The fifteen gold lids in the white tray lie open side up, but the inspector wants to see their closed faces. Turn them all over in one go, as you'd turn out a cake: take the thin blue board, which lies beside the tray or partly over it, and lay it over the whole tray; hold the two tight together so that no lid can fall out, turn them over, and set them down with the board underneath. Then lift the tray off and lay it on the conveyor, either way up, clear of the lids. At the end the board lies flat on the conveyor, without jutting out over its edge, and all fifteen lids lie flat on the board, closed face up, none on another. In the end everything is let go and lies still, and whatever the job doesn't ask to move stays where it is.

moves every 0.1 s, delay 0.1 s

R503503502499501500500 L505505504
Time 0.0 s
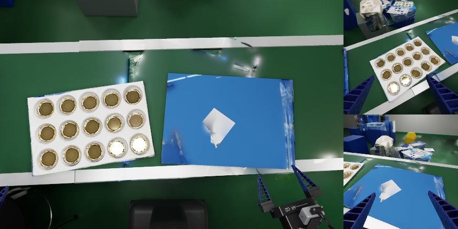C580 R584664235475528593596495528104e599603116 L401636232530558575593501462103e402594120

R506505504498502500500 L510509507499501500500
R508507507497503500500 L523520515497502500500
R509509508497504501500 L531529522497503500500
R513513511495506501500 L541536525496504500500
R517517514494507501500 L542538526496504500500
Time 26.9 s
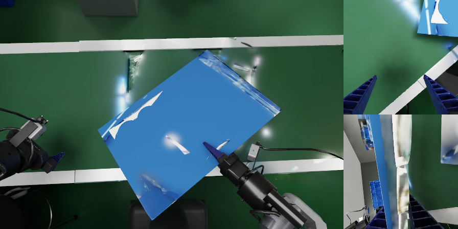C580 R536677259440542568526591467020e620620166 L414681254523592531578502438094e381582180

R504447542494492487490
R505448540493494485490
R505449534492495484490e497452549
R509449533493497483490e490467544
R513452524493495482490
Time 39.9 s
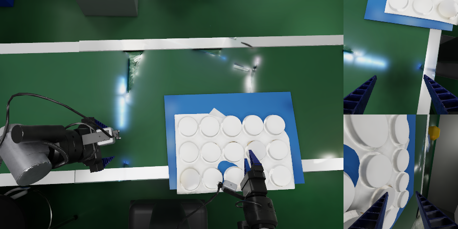C580 R579701241500550586500414550054e619624162 L453680254543589513526501403094e386604195

R511509437512501500500 L440466494498493508500
R512512437513501499500 L440466494498493508500e492454475
R510518445512499499500e474520466 L439467494498493508500e497453477
R507523454512498499500e469526473 L438467495497493507500
R508524466512499499500 L444470496497493507500
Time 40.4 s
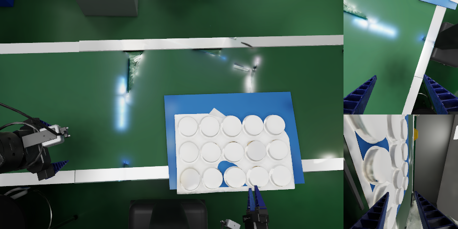C580 R583707214499527596501404527051e609631146 L423663251530594513536501407094e383580184

R505523474511498499500 L450473498498493506500
R503519495510497498500 L465482497498496504500
R501517510509497498500 L476490498499497504500
R501511517508498499500 L490496497
R501508515506499499500 L497498500
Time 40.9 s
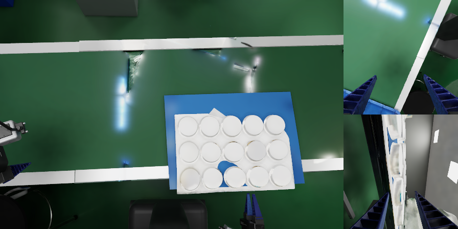C580 R584716211496510599500400510051e595645146 L407655250523597513542502409094e387563181

R501503509503500499500 Le497505499
R500500503 Le497505499
hold
hold
hold
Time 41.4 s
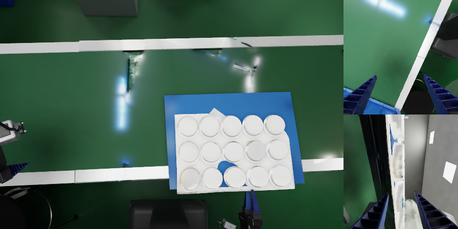C580 R584717214496507600500400507051e591649149 L407655250523597513543502410094e387563181

hold
hold
hold
hold
R501496500
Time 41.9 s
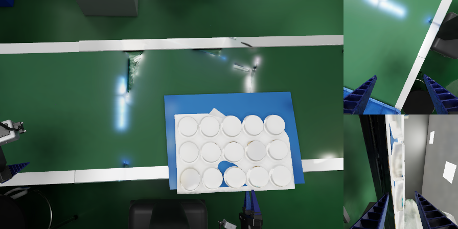C580 R584717214496507600500400507051e592648148 L407654250523597513543502410094e387563181

R501492500
R501487500
R500484501
R500485507
R500487512
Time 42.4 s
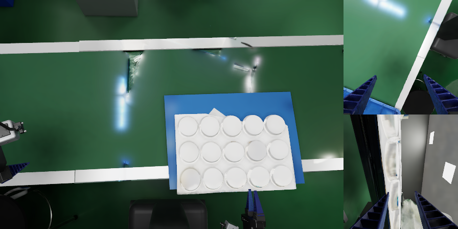C580 R584711214496508600499400508051e597644147 L407655250523597513543502410094e387563181

R499492519499500501500
R499497524498500501500
R498497524
R499497520499500500500
R499499510499500500460e502497499
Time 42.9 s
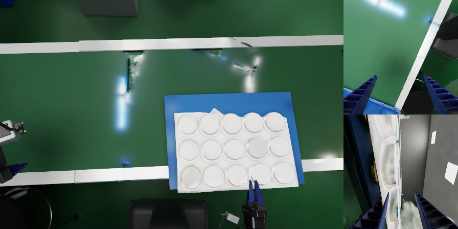C580 R584709224496511599499401511051e602641149 L407655250523597513543502410094e387563181

R500498504500500500460e500499497
R500500500500501501462
R500500500500500501482
R500500500500500500485
R500500500500500500485
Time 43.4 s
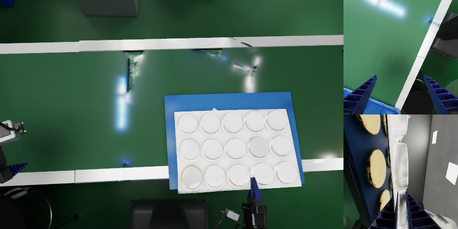C580 R584708225496511599499401511016e604640149 L407655250523597513543502410094e387563181

R500500500500500500485
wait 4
R500492500501500500490
R500485500
R495476503502497500490
R489471507503493501490
R472479518501482501490
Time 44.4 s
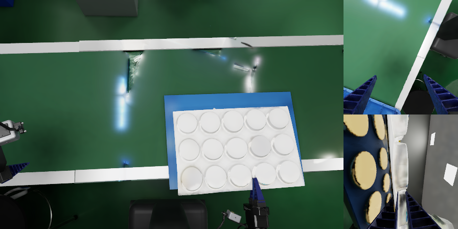C580 R582700227491508599499400508016e608636152 L407655250523597513543502410094e387563181

R457489526499473500490
R451493533499469500490
R449494533499468500490
R449494534499468499490
R448495534499468498490
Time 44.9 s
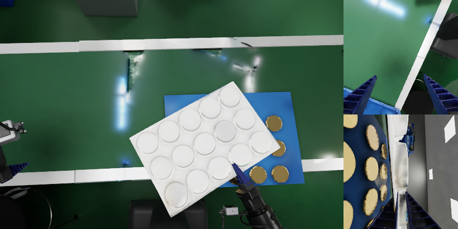C580 R557696241441511580495401510016e616630169 L407655250523597513543502410094e387563181

R448496534500471498490
R449496534500473498490
R447497532500477498490
R447497533500481497490
R445498530500485497490
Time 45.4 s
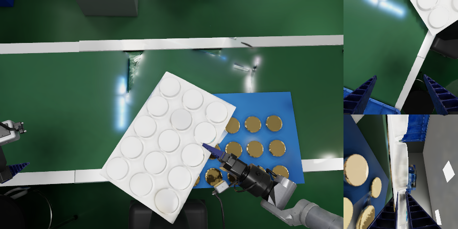C580 R530695257412514545488401509016e612629194 L407655250523597513543502410094e387563181

R445498531500488497490
R444499528500492498490
R444499529500495497490
R444500527500499497490
R444499527500502498490
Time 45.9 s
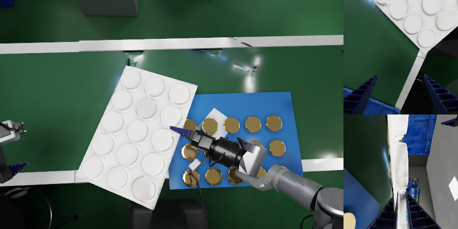C580 R501696271408520534482402508016e597634211 L407655250523597513543502410094e387563181

R443500526500505498490
R443500527500506497490
R444499526500506498490
R445499527500506498490
R454503524499506498490
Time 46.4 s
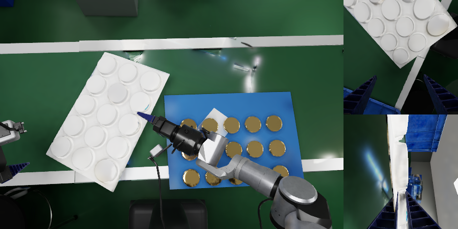C580 R472697284413524542478403511016e577641216 L407655250523597513543502410094e387563181

R462507520499505498490
R481514512500503499490
R494516505
R503514502
R500504500
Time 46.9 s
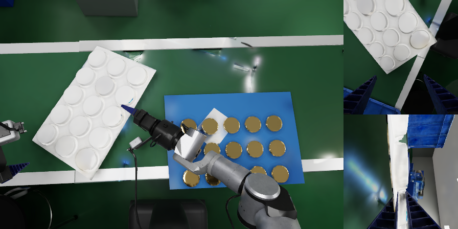C580 R463702289415526546478403512016e561644217 L407655250523597513543502410094e387563181

hold
hold
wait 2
R499499500500500500540
R499500500500500500540
R500500500500500500540
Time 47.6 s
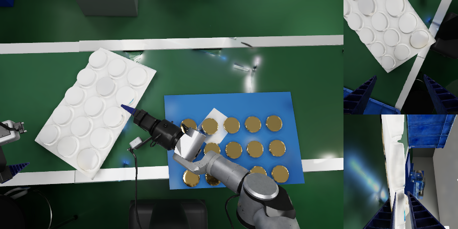C580 R462702289415525546478403512044e561644217 L407655250523597513543502410094e387563181

R501500500500500499520
R501500500500500499507
hold
hold
hold
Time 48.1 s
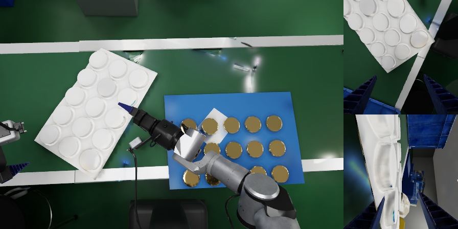C580 R462702289415526546477403512065e561644217 L407655250523597513543502410094e387563181

hold
R499504501498500496500
R497507502497499492500
R493511503494498484500
R492517504491497477500
R493513503491497479500
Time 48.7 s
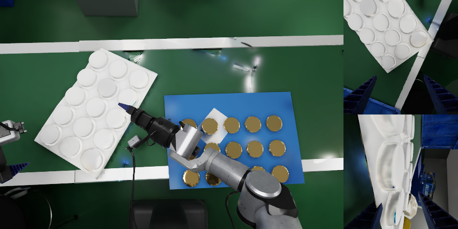C580 R462709290423549541455413521065e561641220 L407655250523597513543502410094e387563181

R496512500493497481500
R510508493496499489500
R520500489498500497500
R524493485496501500500
R518483485496501500500
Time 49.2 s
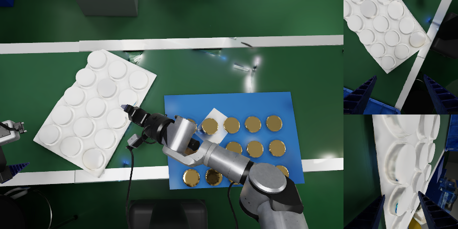C580 R468712286433565535441424528065e565636224 L407655250523597513543502410094e387563181

R517471482495500502500
R521466479494499504500
R535476475497499506500
R546490471500499508500
R553500468500499508500
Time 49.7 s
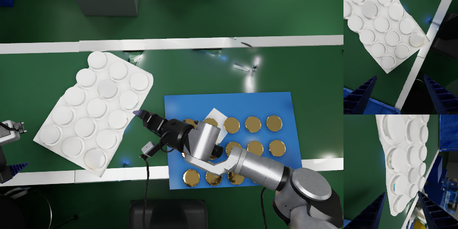C580 R484701276428562531447422532065e587632219 L407655250523597513543502410094e387563181

R552499468500498509500
R552500468500499509500
R554502469500499508500e537467487
R552502467500500507500
R553502467501502506500
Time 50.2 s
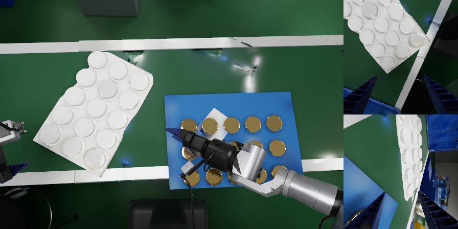C580 R512699262418549531460414530065e610622207 L407655250523597513543502410094e387563181

R551503465501505506500e524484473
R551505464501508505500e521487471
R550505463502511504495
R549506461503514504495
R548507461503519502500
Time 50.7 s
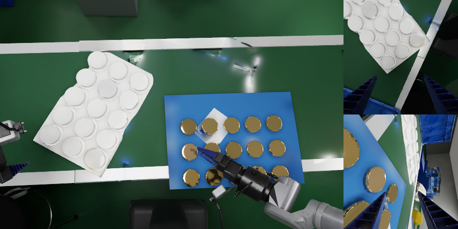C580 R538700244420538547474408531061e620617190 L407655250523597513543502410094e387563181

R547508460504522501500
R544508458504526499500
R543511457504529497500
R540511455503531497500
R541512456503532495500
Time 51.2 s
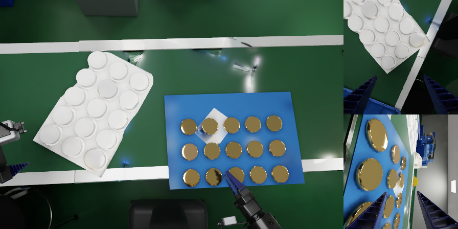C580 R561704225454534582486406531060e620623166 L407655250523597513543502410094e387563181

R536516462502530495500e475523448
R532520468500528496500e470524454
R520528487499521499500
R506534502499514502500
R501523518500508501500
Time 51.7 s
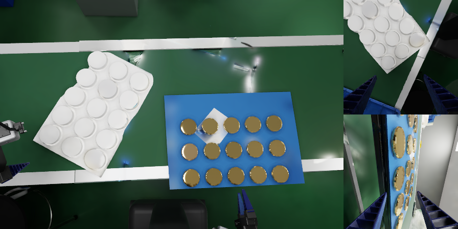C580 R574716213493535593497407535060e609634149 L407655250523597513543502410094e387563181

R499510525501503500500
R499502525
R498501521
R499500512
R499499505
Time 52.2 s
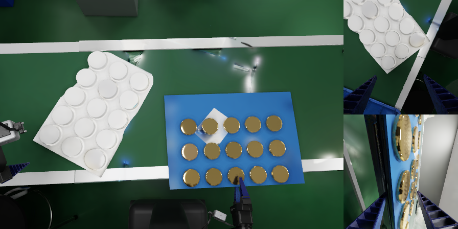C580 R574719223496535594498406535060e605639151 L407655250523597513543502410094e387563181

hold
hold
R498494501
R498489501
R499483504
R499480506
